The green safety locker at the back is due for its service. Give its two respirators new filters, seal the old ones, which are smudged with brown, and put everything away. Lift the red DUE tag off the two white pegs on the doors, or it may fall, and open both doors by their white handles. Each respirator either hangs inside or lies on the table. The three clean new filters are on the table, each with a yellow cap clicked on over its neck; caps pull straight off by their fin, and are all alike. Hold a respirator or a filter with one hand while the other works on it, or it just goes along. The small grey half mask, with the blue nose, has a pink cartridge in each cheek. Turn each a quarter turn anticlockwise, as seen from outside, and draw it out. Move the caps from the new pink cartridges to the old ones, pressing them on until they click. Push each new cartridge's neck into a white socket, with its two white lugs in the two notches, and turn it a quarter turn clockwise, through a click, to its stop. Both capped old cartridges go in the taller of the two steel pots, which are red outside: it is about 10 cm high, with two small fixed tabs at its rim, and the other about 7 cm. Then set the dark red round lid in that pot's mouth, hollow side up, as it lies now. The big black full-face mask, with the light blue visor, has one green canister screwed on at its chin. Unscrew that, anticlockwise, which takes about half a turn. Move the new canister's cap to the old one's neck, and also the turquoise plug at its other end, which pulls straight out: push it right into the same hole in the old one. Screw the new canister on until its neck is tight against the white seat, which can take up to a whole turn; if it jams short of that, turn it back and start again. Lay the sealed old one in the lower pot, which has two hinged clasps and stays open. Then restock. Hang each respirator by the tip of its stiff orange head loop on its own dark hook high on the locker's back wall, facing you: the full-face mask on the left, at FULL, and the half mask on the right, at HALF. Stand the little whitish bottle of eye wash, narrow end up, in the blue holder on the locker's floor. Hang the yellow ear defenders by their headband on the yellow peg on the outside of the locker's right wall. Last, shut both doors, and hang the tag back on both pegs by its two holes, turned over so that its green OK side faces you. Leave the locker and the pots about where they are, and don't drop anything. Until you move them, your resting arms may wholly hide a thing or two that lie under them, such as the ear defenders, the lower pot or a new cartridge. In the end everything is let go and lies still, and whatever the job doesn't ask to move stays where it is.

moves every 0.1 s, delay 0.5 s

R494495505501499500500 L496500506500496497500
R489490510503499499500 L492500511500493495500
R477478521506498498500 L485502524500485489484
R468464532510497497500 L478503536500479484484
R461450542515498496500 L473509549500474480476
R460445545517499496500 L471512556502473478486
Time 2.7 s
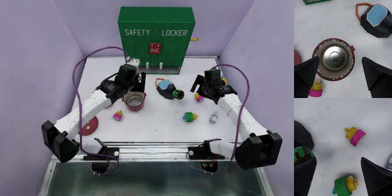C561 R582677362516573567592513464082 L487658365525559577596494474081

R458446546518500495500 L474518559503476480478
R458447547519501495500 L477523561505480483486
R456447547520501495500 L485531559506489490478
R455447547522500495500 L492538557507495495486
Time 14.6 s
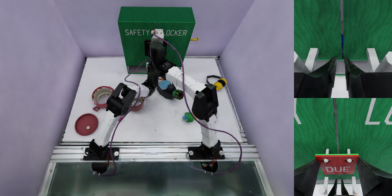C561 R513641421502507600600499498068 L513684425504500600600500496016

R496499493
R495499493
R494498494
R494497496
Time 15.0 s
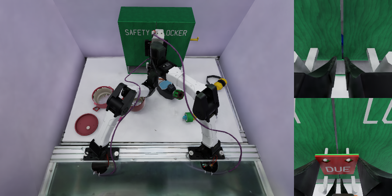C561 R514640420502506600600499498068 L513684425504500600600500496016

R494495497
R495495498
R495495498
R495495498
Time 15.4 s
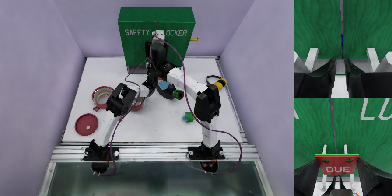C561 R515641418503507600600499497068 L513684425504500600600500496016

R495496498
R496497498
R498498499
hold
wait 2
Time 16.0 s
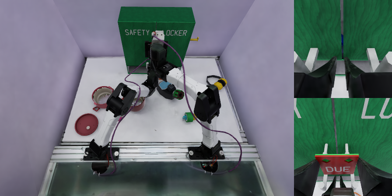C561 R514641418503506600600499497068 L513684425504500600600500496016

hold
R500500496 L502500494
R500500491 L503500489500501500500
R500499480 L502501478
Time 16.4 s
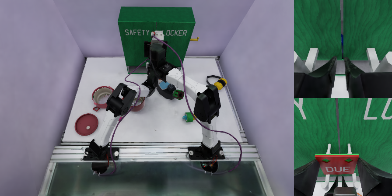C561 R513640417502505600600500498068 L513684425504500600600500496016

R499498472500499500490 L500502469
R498490464500496500490 L500496459500502500500
R498481461501493501490 L500478456503503498500
R499468459502487500490 L492457456506509496508
R499461458502481499490 L484446458507514495508
R498459455501473497490 L479441457507523496519
R495463453500467494490 L482438456507531497514
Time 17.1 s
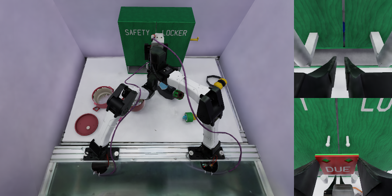C561 R513640411501507600600499499068 L512691420504503600600503496016

R491477449498463491490 L483443453507537498522
R488489447497460489490 L488450448507541500513
R487508446497458487490 L497461440506544501521
R487520446496457486490 L504471434505546503513
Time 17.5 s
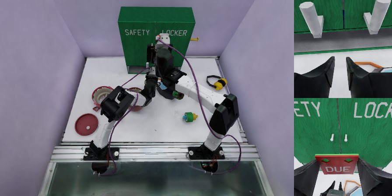C561 R515630400494503600600502506068 L511688407510504599599503490023

R486533444497456487490 L508481428504547504522
R484538442497455488490 L509490424502547506513
R485549440498456489490 L511499419501546507517
R485554440499456490490 L512505415501546507508
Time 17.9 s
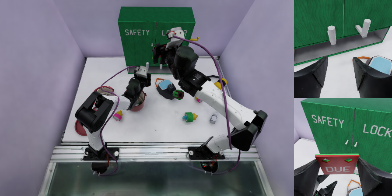C561 R516610380461496592592501539068 L501669394540497592592500460050

R487560442499458491490 L515512411500546507506
R488558445501459494490 L516517409500545506500
R490558449502462496490 L516521410500543506500
R491558452503464497490 L515522412500540505500
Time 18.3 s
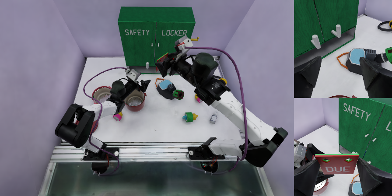C561 R517613362430500572572494569068 L501659376571491569570504429074

R493556457503467498490 L512518425500534504500
R495552461504470498490 L511514435501528503500
R496541470504476499490 L506510455501519502500
R497531477504481500490 L502509469500513502500
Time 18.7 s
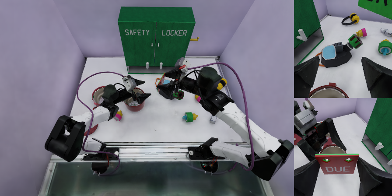C561 R516631345410507543542493590067 L505658353593492536536509407080

R498517487503487501490 L499508481500507501500
R498510494502491500490 L499508486500505501500
R499506498501494500490 L498508489499503501500
R500507500500496499490 L499509490499503502500
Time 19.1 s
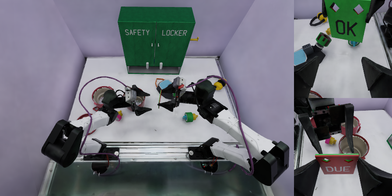C561 R515648332402510517516492598067 L509661334600495506507509401080

R500508501499496499490 L499509490498503502500
R500509501498497498490 L499510490498502502500
R500509501498497498490 L499509491498502502500
R499509501497498498490 L499506494
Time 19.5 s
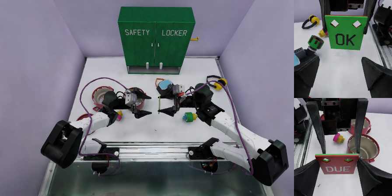C561 R515653327401508506505489599067 L509661330600494500501511401080

R500505500 L499503498
R500503500 L499503500
L500502500
hold
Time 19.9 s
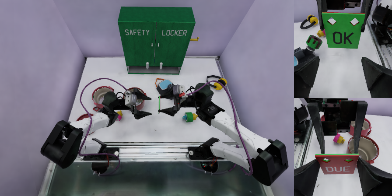C561 R515653327400508504503487599068 L509662329600495499499511401080

hold
hold
hold
hold
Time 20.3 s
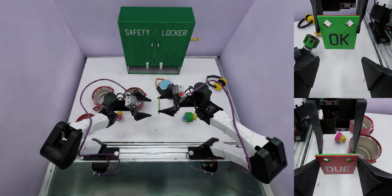C561 R514654327400509502501488599068 L509663328600496497498510401080

L501499501
R500498501 L502498501
R500498501 L504497502501500501500
R500498501 L506496502
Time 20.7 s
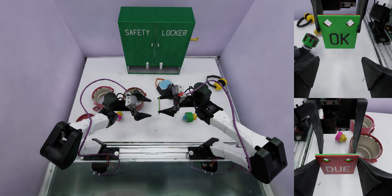C561 R515655327400509502501489599068 L509664328600496497498510400080

R500498501 L510494503501501501500
R500498501 L513491505
R500498501 L511491507
R499498500 L511494507
R499498500 L510497508
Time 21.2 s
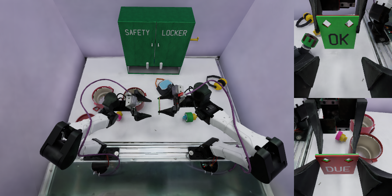C561 R515655327400509502501490599068 L509664327600497496497509400080

R499498501 L512497508
R499498501 L511496508
R499498501 L510496509
R499498500 L509495508
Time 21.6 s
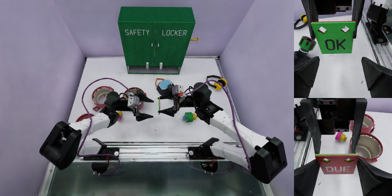C561 R515655327400509502501490599068 L512663326600497494494510401080

L508495509
L506495508
L504496508
L504496508
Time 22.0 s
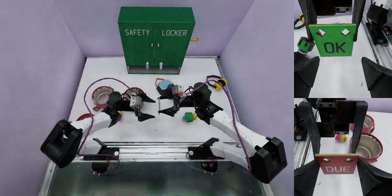C561 R515655327400509502501490599068 L514663326600498494494509401080

L504495507
L504495507
L503496506
L501498504
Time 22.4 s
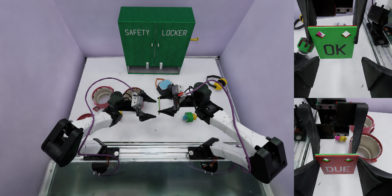C561 R515655327400509502501490599068 L516663326600498494495509401080

hold
hold
hold
hold
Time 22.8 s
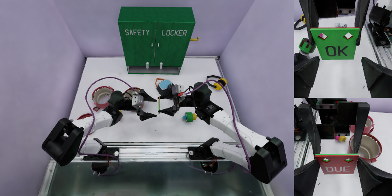C561 R515655327400509503502489599068 L516663327600498495496510401080

L500499500
L501499501
L502499502
L503500502
L504501502
L505500501
L506499500
L506498499
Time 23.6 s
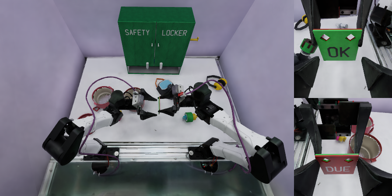C561 R515655327400509503502489599068 L517662328600497496496510401080

L506498499
L506498499
L506497499
L506498500
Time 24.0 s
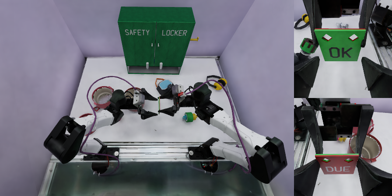C561 R515655327400509503502489599068 L518663329600498496496509401080

L505498500
L504498500
L503498499
L502498499
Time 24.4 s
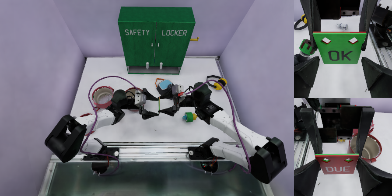C561 R515655327400509503502489599068 L519663328600498496496509401080

L501498499
hold
hold
hold
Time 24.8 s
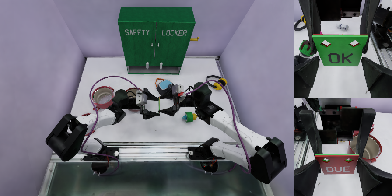C561 R515655327400509503502489599068 L521663329600498496496509401080

hold
L500499500501500499460
L500499500500500499460
L500499500500500499460
L500499499500500499460
L500499499500500499460
L500500499500500499460
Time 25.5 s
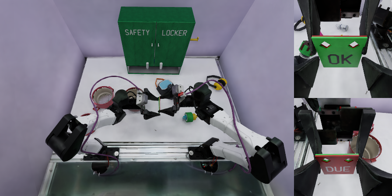C561 R515655327400509503502489599068 L521663328600498496496510401075

hold
hold
hold
hold
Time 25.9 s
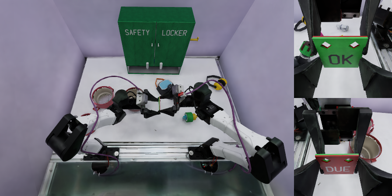C561 R515654327400509503502489599068 L521663328600498496496510401067

R500501501500500500515
R500501501500500500515
R500501501500500500515
L499503500
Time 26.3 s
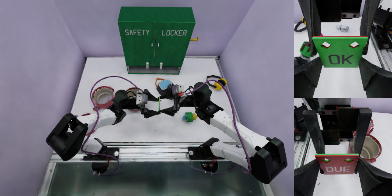C561 R515654327400509503502489599068 L521662329600497496496510401067

R500502500 L499505500
R500502500 L499504500
R500502500 L499504500
R504502500 L499504500
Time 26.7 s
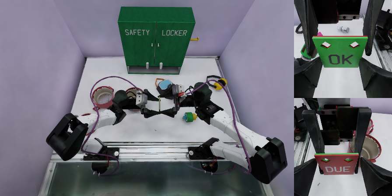C561 R515654327400509503502489599080 L521661328600495496497512401067

R508501500 L499504500
R516500498 L499503500
R523500497
R531502497498502499500 L495504499500500504490
R536506499497505498500 L491506498500500507490
R541516506493513496500 L482513494500499516490
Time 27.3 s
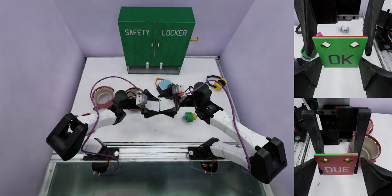C561 R515654327400509503502489599081 L521662328600496496496511401067

R544525511488519494500 L475518492501499523490
R547535517484526493500 L467526490500499531490
R549540522481531493500 L463532489500498536490
R551544526480534493500 L458543486497498541490
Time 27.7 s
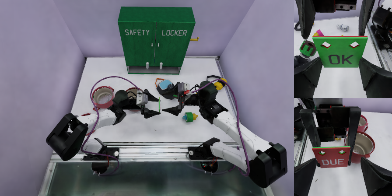C561 R522652330401508509508488599081 L521663328600498497497509400067

R553544529480536493500 L454549482496498544490
R554543530479537494500 L452549481496499544490
R554543530479538494500 L450545481497499544490
R555543529479539495500 L451541480498500543490
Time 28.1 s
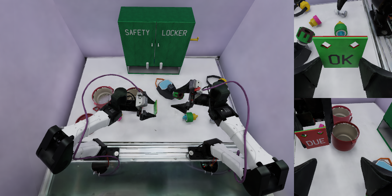C561 R535652336405511529528491595081 L515667326598517499497509400067

R556541529480540495500 L451537482498500543490
R558540530481541495500 L451536484498499542490
R560537531482541495500 L451534487499498542490
R560532531484541494500 L453530488500498539490
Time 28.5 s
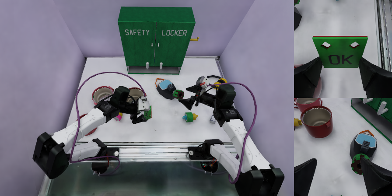C561 R551660347422521558560499580081 L503680323584554501499505400067

R562525532486542494500 L456526490500498537490
R562520532487542494500 L460522493500497533490
R563516532489543493500 L463520493500497531490
R564517531489543493500 L469519494500497526490
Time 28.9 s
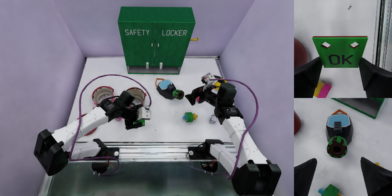C561 R566669356449536578585506553081 L489692316556583499498501400067

R564519529489543493500 L474519494500497521490
R564519528489544493500 L480522494499497516490
R565518526489544492500 L485524495499497511490
R564518524489544492500 L492523498499498507490
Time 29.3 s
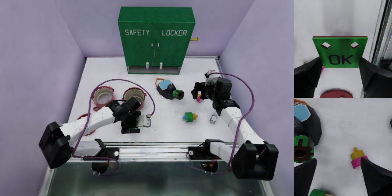C561 R582680367482553583598507517081 L477702313524597499498500400067

R564518521489544492500 L498521501500499503490
R562518517488542492500 L502517502
R559517513488541492500 L502514502
R548514505489534493500 L502510502
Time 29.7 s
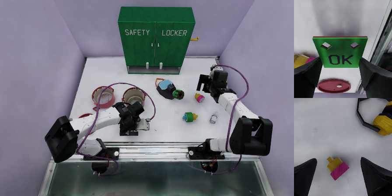C561 R598686378517563576598499478081 L469708311504600499499499400067

R538511497490528494500 L502508501
R525506488492519495500 L501506501
R516502485494512496500 L500504500
R510500484496508497500 L500503499
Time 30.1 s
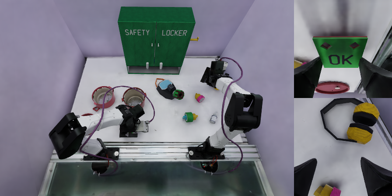C561 R615692390547568557582490444081 L467714311500600498500498400067

R508499487497506498500 L499503499
R507499489497505498500 L499503499
R507498489497504498500 L499502499
R507498491498503498500
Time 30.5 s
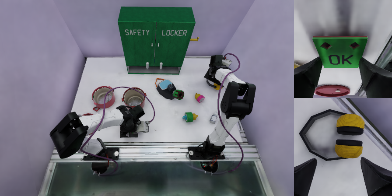C561 R624696395560569540567483428081 L468715311501600499500499400067

R505497495499502498500
R503497497
R500498499
R499498500
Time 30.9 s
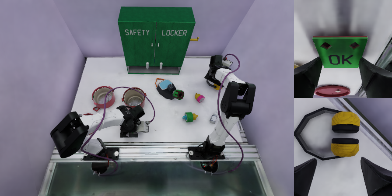C561 R625697393562569537565481426081 L468716311500600499500499400067

R498498500
R498498501
R498498501
R498498501
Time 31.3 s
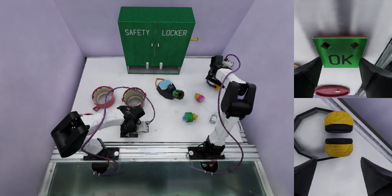C561 R627697391564569533562478425081 L468716311500600499501499400067

R499498500
R499498500
hold
R499499500
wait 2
R501504500
R503508501
R507516502
R510522503
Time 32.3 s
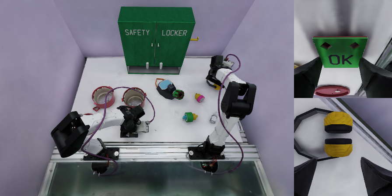C561 R627696391565569533562478425081 L468716311500600499501499400067

R510522502499500500500
R511525502
R510529503497499501500
R509532503496499501500
R508533501495499501500
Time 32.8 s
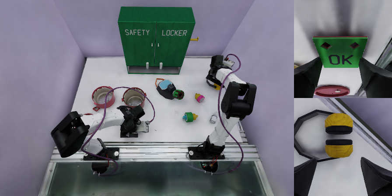C561 R627696391565568534562480424081 L468716311500600499501499400067

R506532501495499502500
R505529501495498502500
R505529501496498502500
R505527501496498502500
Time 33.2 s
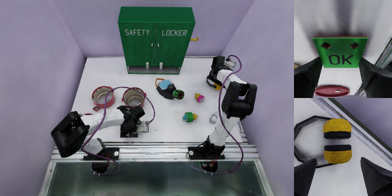C561 R630697392566566535560481423081 L468716311500600499501499400067

R503526501496498502500 L500502500
R502526501496497502500 L500504500
R501525500495497502500 L500504500
R501524499495497502500 L500503500
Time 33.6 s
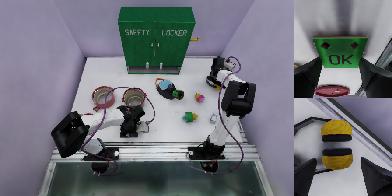C561 R632700393566566534560481422081 L468716311500600499501499400067

R501523498495498502500 L502501502
R500523498495498502500 L503501502
R500523498495498503500 L503501502
R500523498495498503500 L503501502
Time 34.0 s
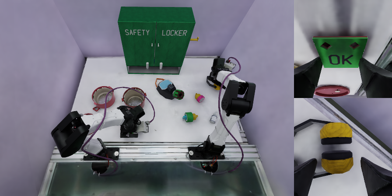C561 R633701394567566535559481422081 L468716311499600498501498400067

R500521498496498502500 L502501502
R500513499497499502500 L502501502
R499504500
R499498502
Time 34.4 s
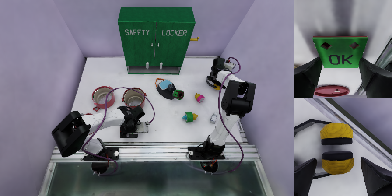C561 R633702394567566535560480422081 L467717310499600498501498400067

R499498502
R499498501
R499498501
R499498501
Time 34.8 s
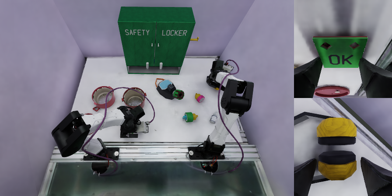C561 R633708393565569532561478424081 L468717311499600498501498400067

R499498501
R500498501
R500498501
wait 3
R501499501501500499460 L501502501
R501499501501500499460 L501504500
R501499501501500499460 L501504500
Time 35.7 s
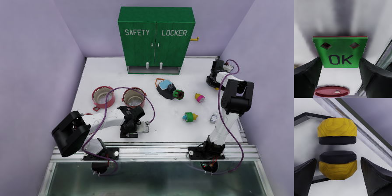C561 R633708393564569533561479424081 L468717311499600498501498400067

R500499501501500499460 L501504500
R500499501501500499460 L501503501
R500500501501500499460 L501504501
L501504501
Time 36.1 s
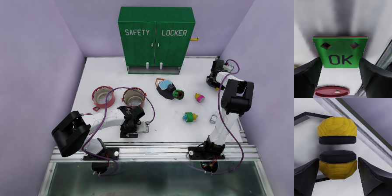C561 R633708393564569532562479424065 L468717311499600498501498400067

L501503500
L501503500
L501503500
L501504501
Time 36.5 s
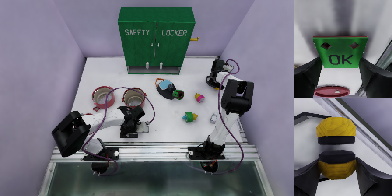C561 R633708393564569532562478424060 L468717311499600498501498400067

R501501498 L501503501
R501500498 L501503501
R501500498 L501503500
L501504500
L501504500
